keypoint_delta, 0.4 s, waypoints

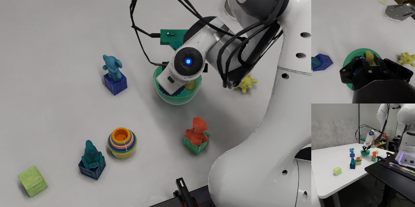R 90 1046 867, 4 80 60, 100 -1 -6, 33. Camera 1135, 0 82 57, 100 0 0

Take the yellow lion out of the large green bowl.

R471425484535497503469497506
